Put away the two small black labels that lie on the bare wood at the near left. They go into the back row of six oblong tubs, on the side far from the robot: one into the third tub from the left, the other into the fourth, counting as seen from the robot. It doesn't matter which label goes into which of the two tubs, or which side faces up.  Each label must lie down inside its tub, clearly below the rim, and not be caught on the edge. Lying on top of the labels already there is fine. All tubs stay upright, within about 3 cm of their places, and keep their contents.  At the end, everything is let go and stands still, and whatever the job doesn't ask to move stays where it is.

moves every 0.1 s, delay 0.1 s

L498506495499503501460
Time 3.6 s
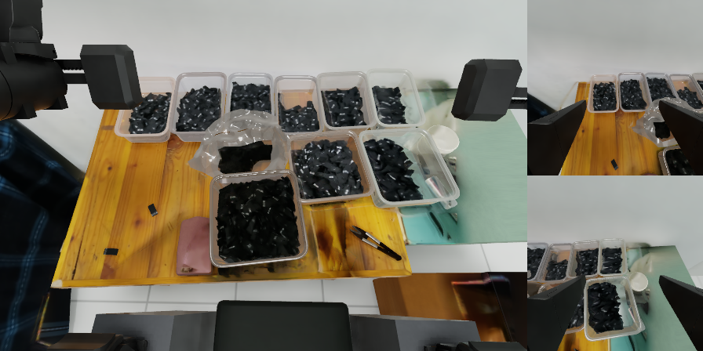C564 R578567319502566575600501497087 L442563323502562578600500497087

L496512490497505503460
L492523481494513507460
L490530474491519510472
L489536470488526513493
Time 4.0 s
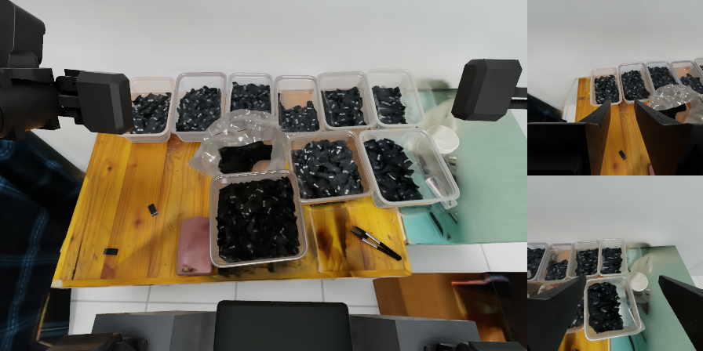C564 R578567319502566575600501497086 L439569317506567574599506486026

L490536469487529515500
L489536469486531516500
L489535471485531515500
L489532473486531516500
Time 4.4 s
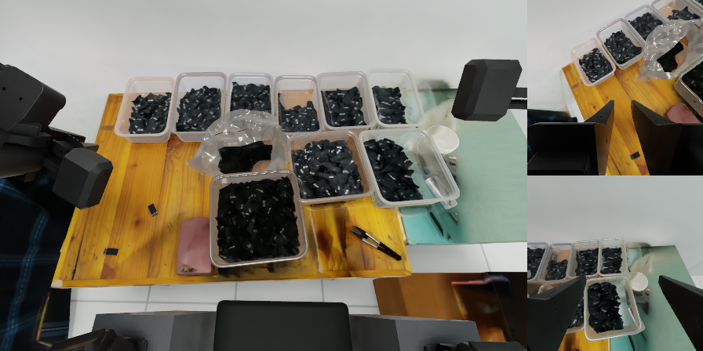C564 R578567319502566575600501497086 L434582306518582555583518447020

L489530473486530516500
L488531473486530516500
L488532473486530516500
L488534471486530516500
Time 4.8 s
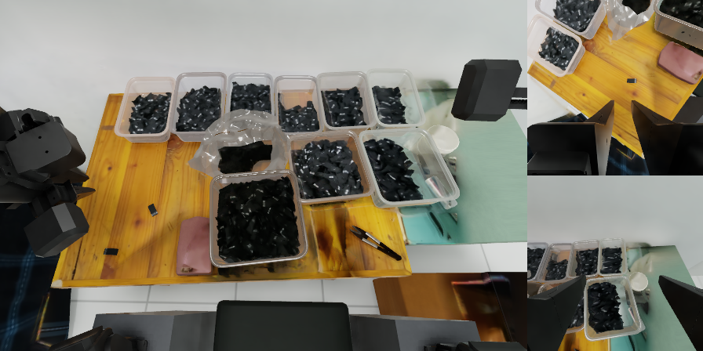C564 R578567319502566575600501497086 L429594295517594530548519414020

L487535470486530516500
L487540472487528514500
L488545474487527514500
L492541482492518509500
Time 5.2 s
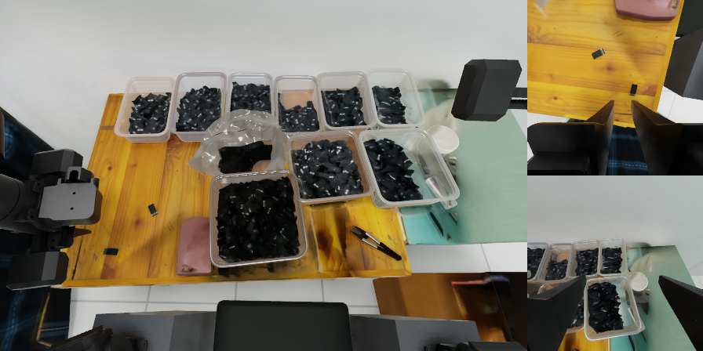C564 R578567319502566575600501497086 L425609284505600507506507400020

L495536489496510505500
L497525495499503501500
L499518498
L500508500
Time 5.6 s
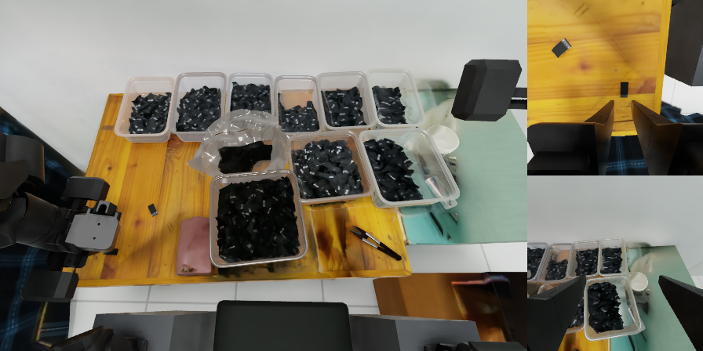C564 R578567319502566575600501496086 L423621280499600501493501400020

L500503500
hold
hold
L501506500
L501512499499501500500
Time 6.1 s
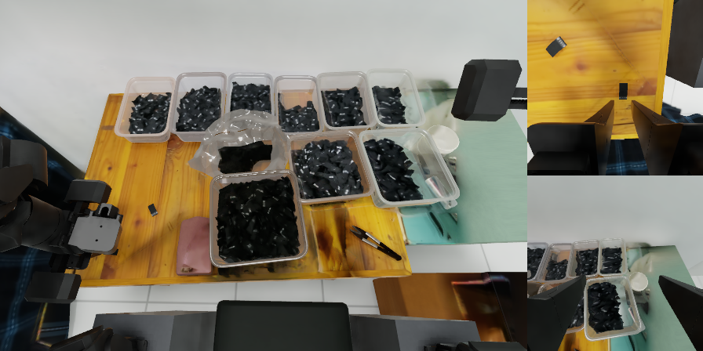C564 R578567319502566575600501496086 L423623280499600501493501400020

L500517498
L500517499
L500513499
L500509500
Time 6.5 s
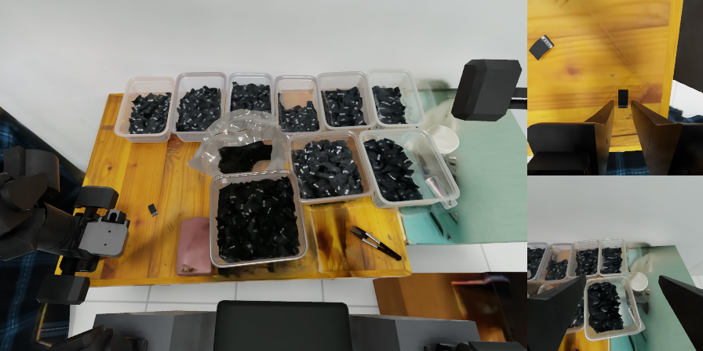C564 R578567319502566575600501496086 L423629280499600501492500400020

L500506500
L500505500
L500505499
L500504500
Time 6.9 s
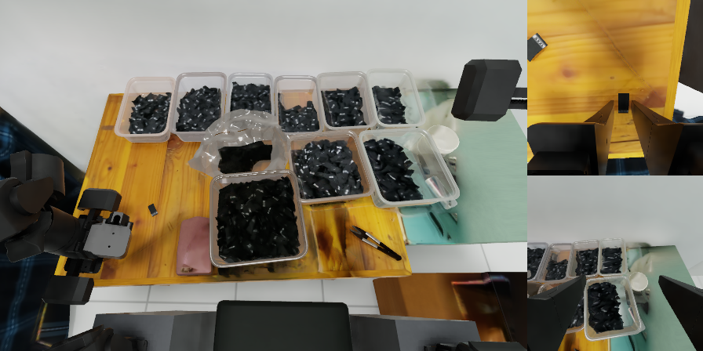C564 R578567319502566575600501496086 L423631280499600501492501400020

L500504499
L501504498
L500503498
L500503498
L500502499
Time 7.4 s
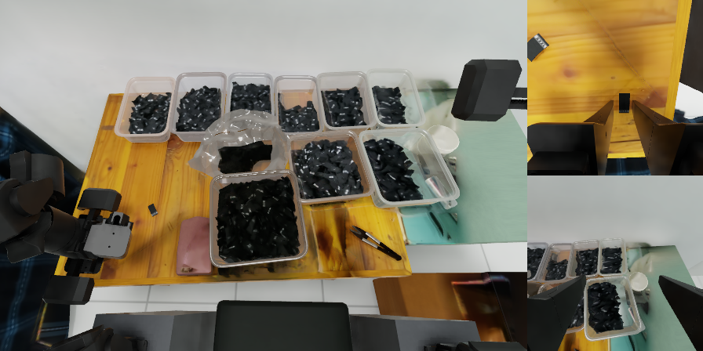C564 R578567319502566575600501496086 L423631280499600502492501400021

L500503498
L500503498
L500503499
L501503498
L500503498
L500502499
L500502499
L500503499
L500502499
L500501498
L500502499499500500479
L500502499499500500479
L499501500500499500491
L500500498500499500492
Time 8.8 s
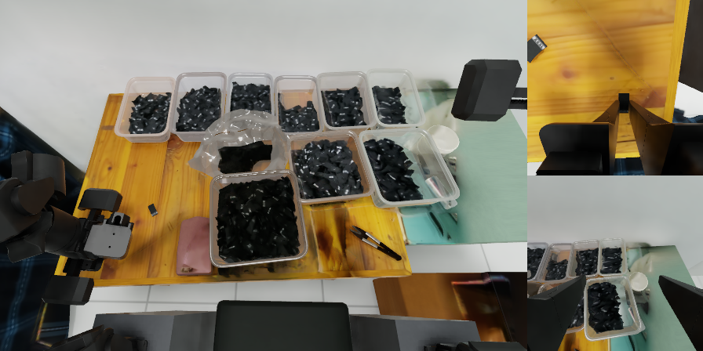C564 R578567319502566575600501496086 L423631280499600501491501400009

L500501498500500500492
L500501499500500500492
L500496499
L500490499
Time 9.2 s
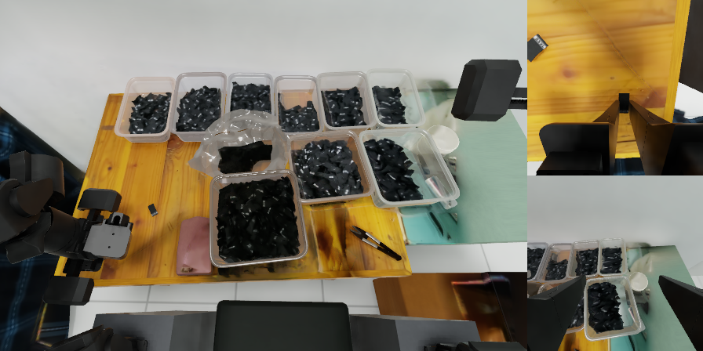C564 R578567319502566575600501496086 L423631280499600501492501400008

L499482500
L500476500
L500478501
L500483500
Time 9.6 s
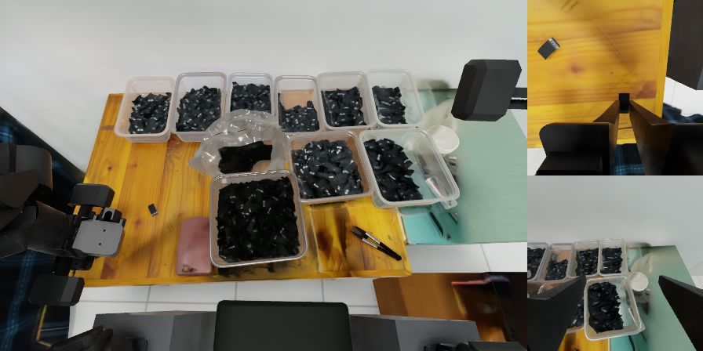C564 R577567319502566575600501497086 L423624279499600501492501400008

L500491500
L500497500
hold
hold
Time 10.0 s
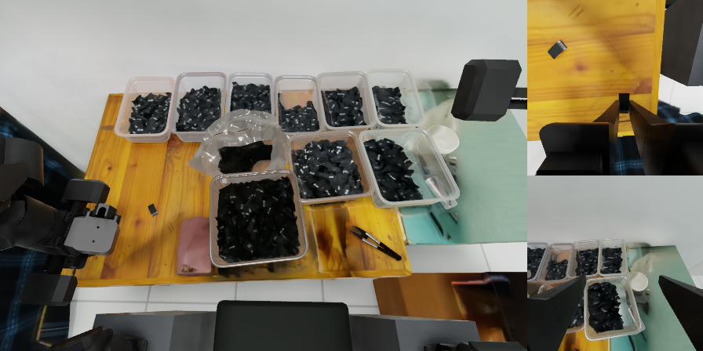C564 R577567319502566575600501497086 L423621279499600501492501400008

L504496507
L509492513
L518483526502494498492
L525478535502489495492
L531473544504483493492
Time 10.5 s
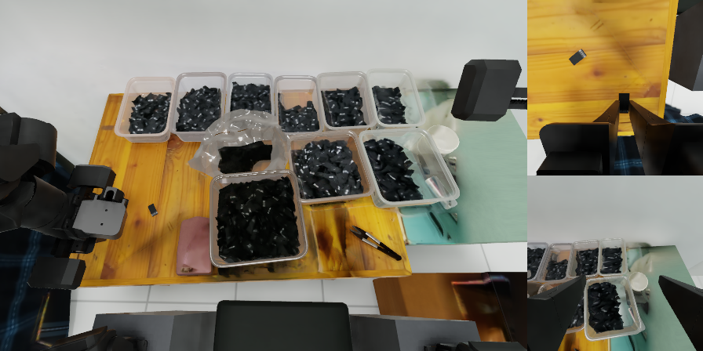C564 R577567319502566575600501497086 L428616287500600502496502400008

L534471548506480491492
L536472550507476489492
L537475551507473488492
L539480553507472488492
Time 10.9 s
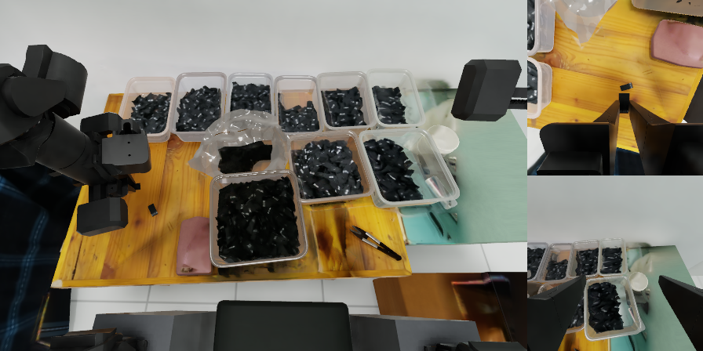C564 R577567319502566575600501497086 L441606305510599511526508404008

L539485554507471488492
L540492553507471488492
L541495554508470487493
L541497554508472488493
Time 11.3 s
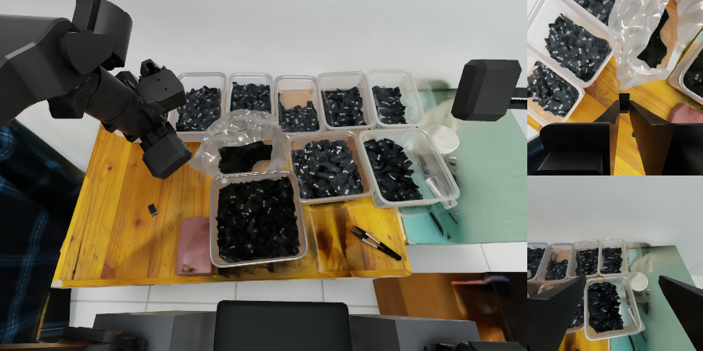C564 R577567319502566575600501497086 L457601325518595526563509423008

L540497554507473488493
L539497554506475490493
L540498554506477490493
L538507554504483493493
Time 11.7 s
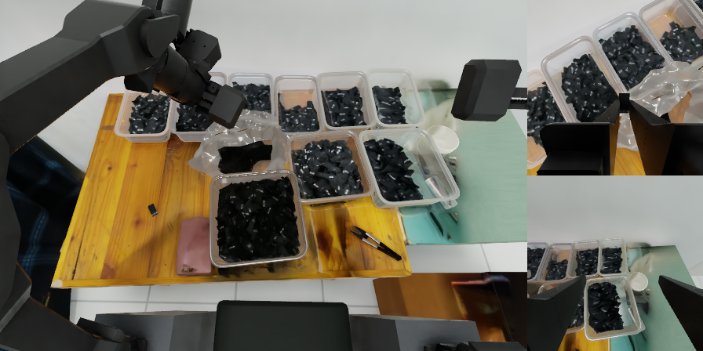C564 R577567319502566575600501497086 L474602346519589542588504452008

L536515554503488495493
L527524545502494498493
L521531537
L513529526
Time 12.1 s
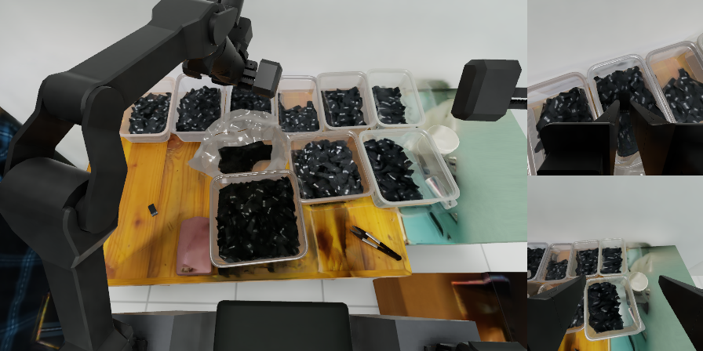C564 R577567319502566575600501497086 L487610365517586548594501466008

L507525518
L504517511
L503513509
L501506505
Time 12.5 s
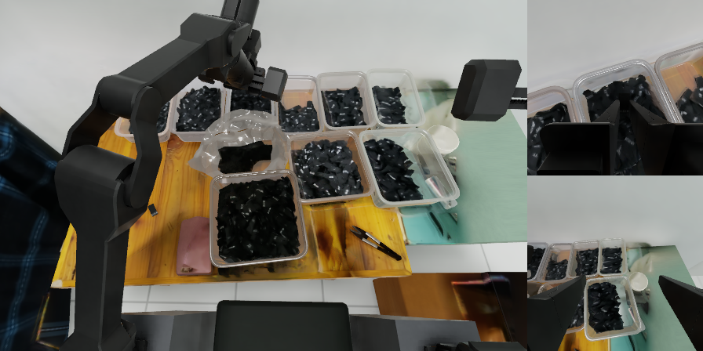C564 R577567319502566575600501497086 L490619372516586548594501465008

L501502502
L500501500500501500514
L499500500500500500513
L500500500500500500512
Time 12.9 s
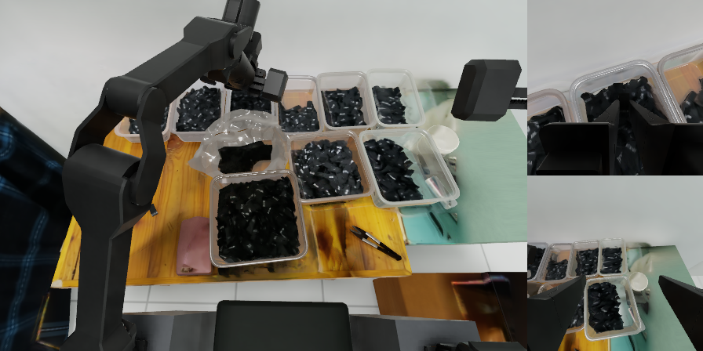C564 R577567319502566575600501497086 L490621373516586548594501465016

hold
hold
hold
L498492496
L497485492
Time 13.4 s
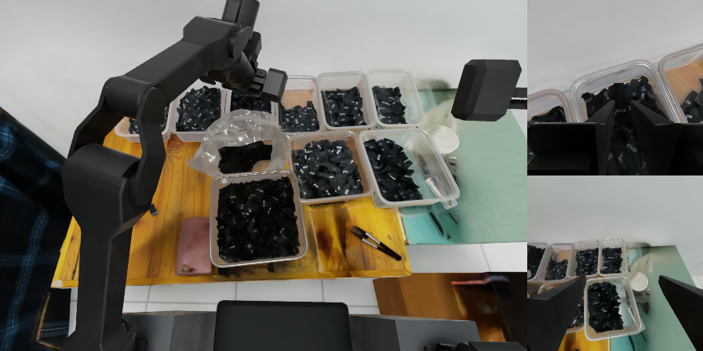C564 R577567319502566575600501497086 L490620373516586548594502465019

L493471481
L488463473
L479465460497495499500
L471470453493489499500
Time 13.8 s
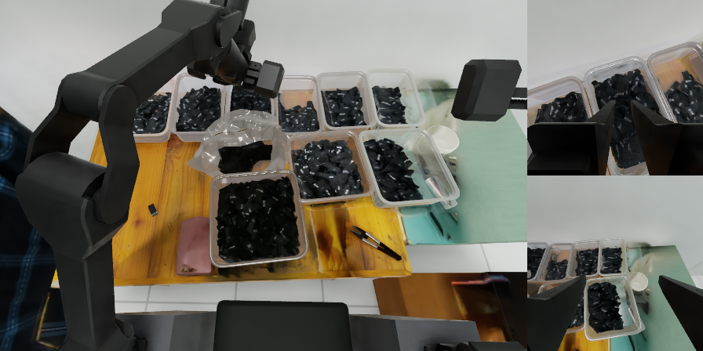C564 R577567319502566575600501497086 L486608364516586548594501466019

L464485447489484499500
L461493444487481498500
L461502444486478498500
L460503444485476498500
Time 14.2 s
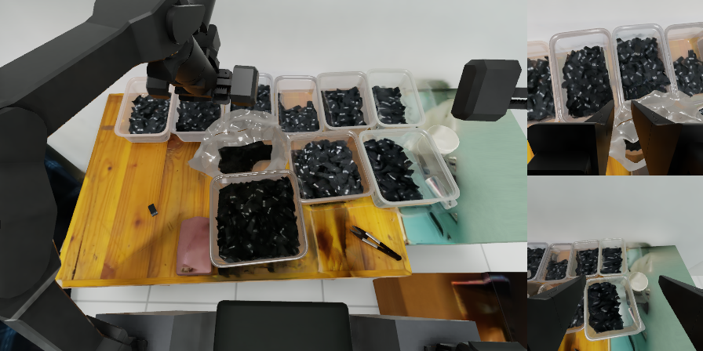C564 R577567319502566575600501497086 L472601343508592537599496488019

L460503444485476498500
L461503444484476497500
L462510445484477497500
L463516447485478498500
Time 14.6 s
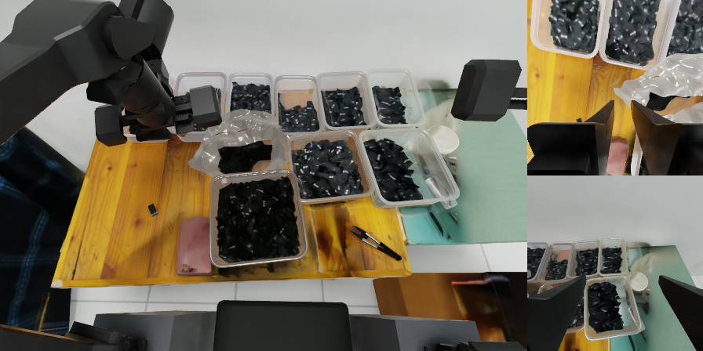C564 R577567319502566575600501497086 L457602321500598519597495523019

L467528452487480498500
L472536458489483498500
L479539470493488499500
L486535479496493499500
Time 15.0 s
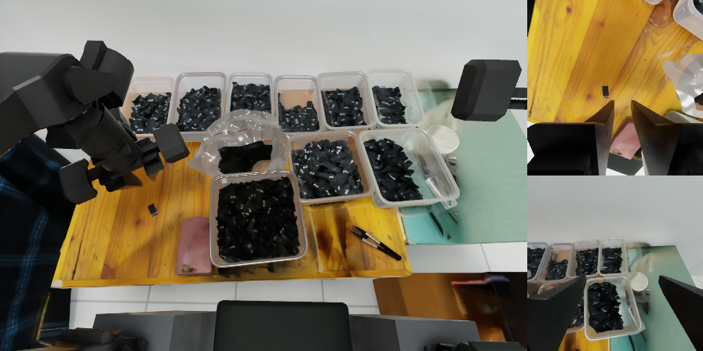C564 R577567319502566575600501497086 L444612302499600502588499547019

L492525487498497500500
L494517491
L498508497
L499503499
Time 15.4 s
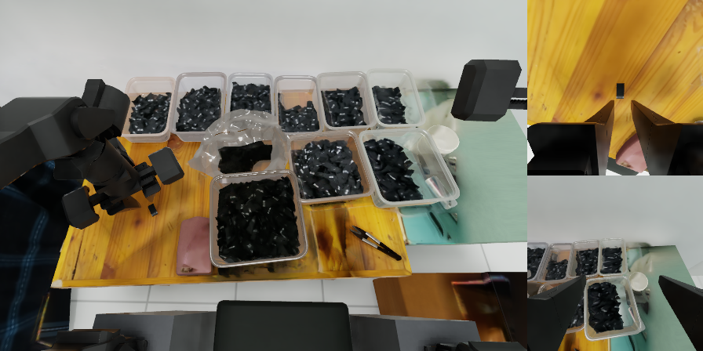C564 R577567319502566575600501497086 L441621297500600500586500552019

hold
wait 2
L500507500
L500513500
L500518500500499500500
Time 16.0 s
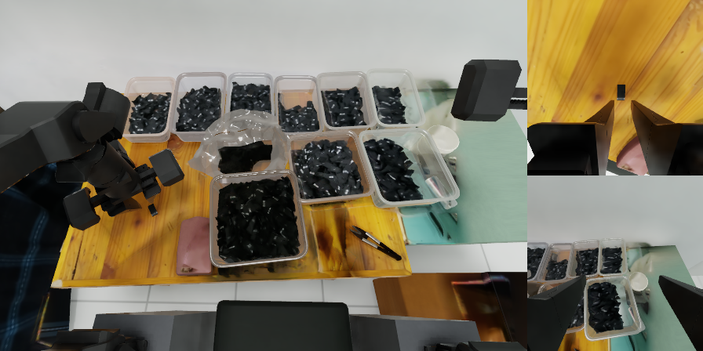C564 R577567319502566575600501497086 L441623297500600500586500551019

L500519501
L500515501
L500510500
L500506500
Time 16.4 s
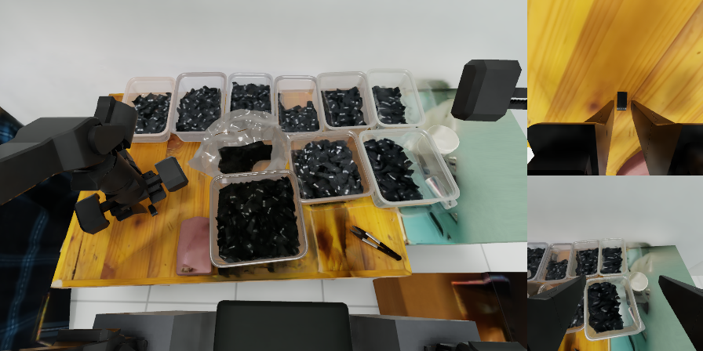C564 R577567319502566575600501497086 L441629298500600500586500552019

L501506499
L501504499
L500504499
L500502500
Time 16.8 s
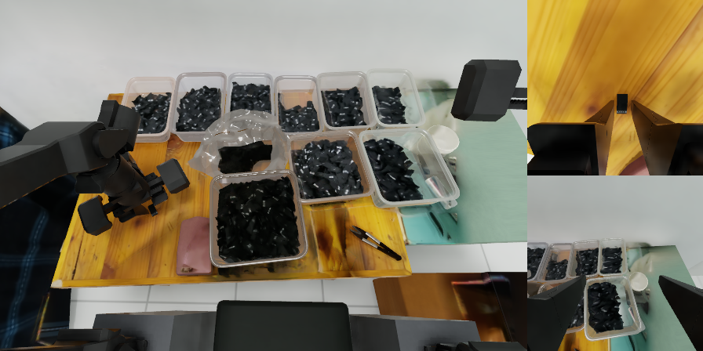C564 R577567319502566575600501497086 L441631297500600500586500552019

L500502499
L500502499
L500502499
hold
L500502499
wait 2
L500502499
hold
L500502499
L500502499
hold
L500502499
L500502499
L500502499499500500480
L500502499499499500480
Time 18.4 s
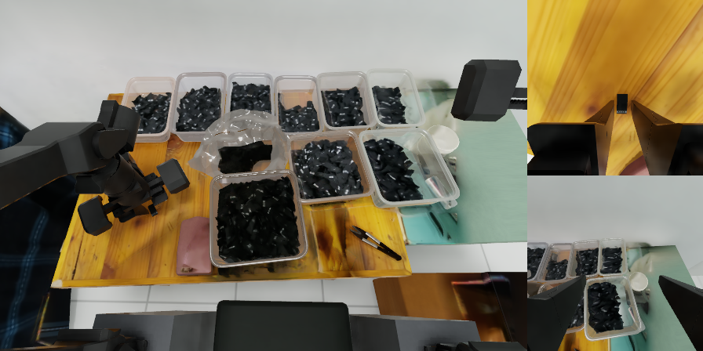C564 R577567319502566575600501497086 L441631297499600500585500552015

L501502500499500499491
L500502500500500499492
L501502499500500500492
L501502499
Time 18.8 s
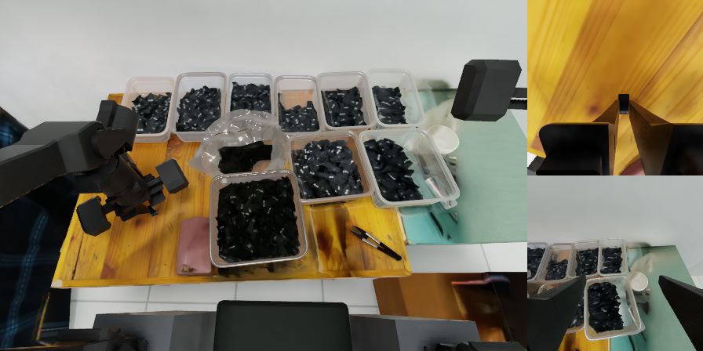C564 R578567319502566575600501497086 L441631297499600500585501553009

L501497499
L501492499
L501484500
L500477500
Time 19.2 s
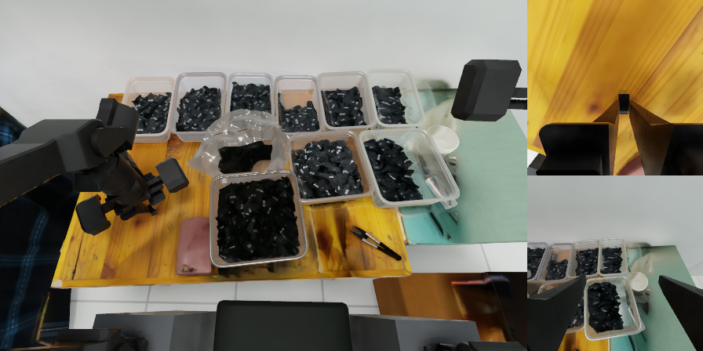C564 R578567319502566575600501497086 L441629297499600500585501552009

L500478501
L500482500
L500491500
L500497500
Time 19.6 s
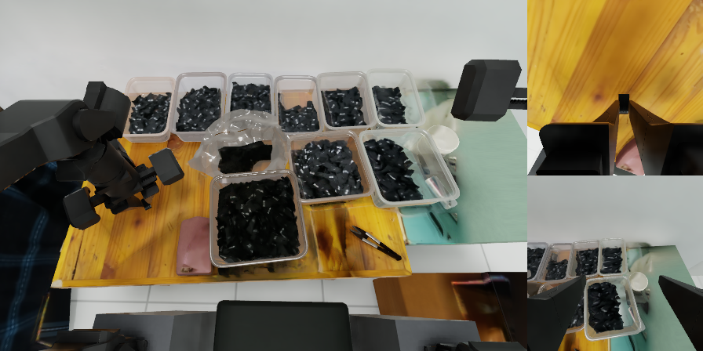C564 R578567319502566575600501497086 L441621297499600500585501552009

hold
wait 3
L504493503
L507485507
L515472515503505500492
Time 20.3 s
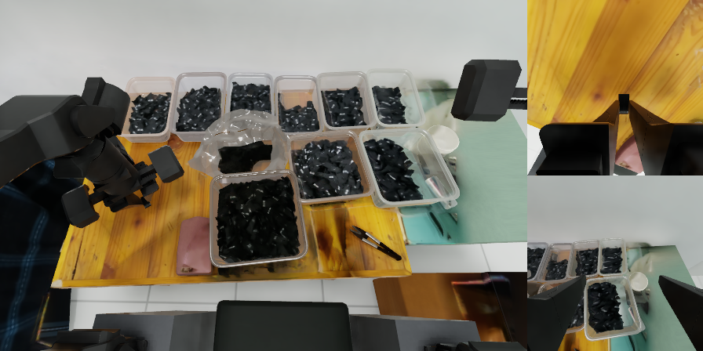C564 R578567319502566575600501497086 L442619299499600500585501552009

L522463519505509500492
L532462528509514500492
L538465534511517500492
L546476540513520501492
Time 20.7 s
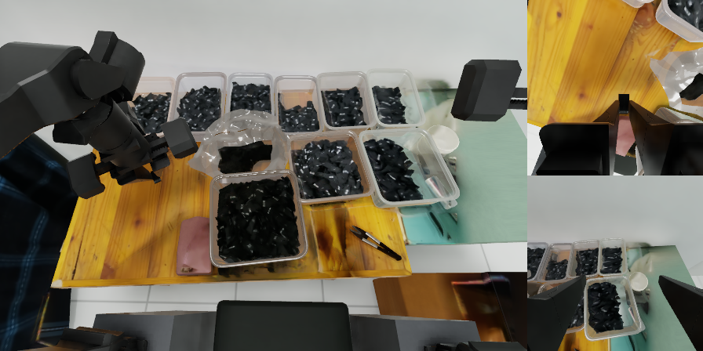C564 R578567319502566575600501497086 L452606307500600509592496540009

L548485542514522501492
L549494543515524501492
L550496544515525501492
L551498544516524501492
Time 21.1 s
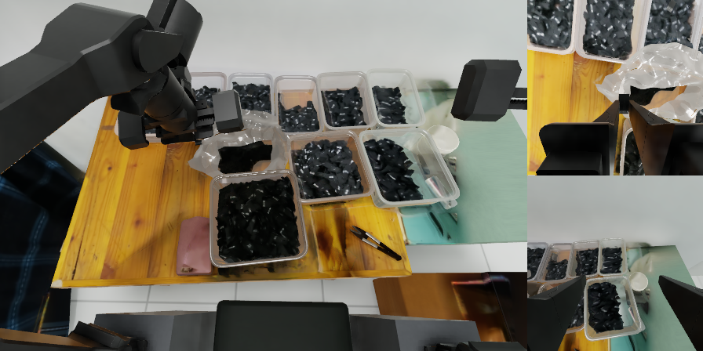C564 R578567319502566575600501497086 L471601324506596527599492508009

L551498544516524501492
L550498544515523501492
L551499544514523501492
L551499543513521501492
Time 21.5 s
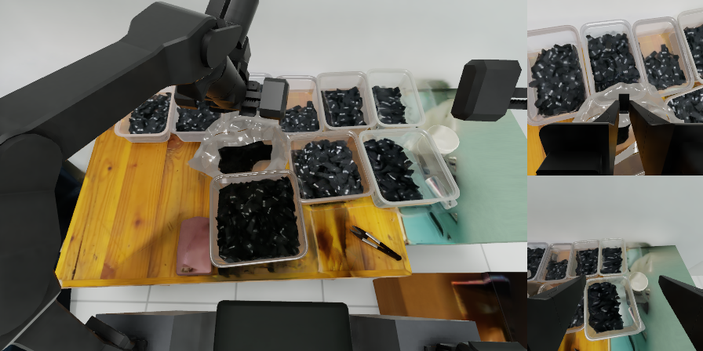C564 R578567319502566575600501497086 L490602343516589543596495474009

L551500544512519501492
L547510544509514501492
L544520543506510500492
L533530536503505500492
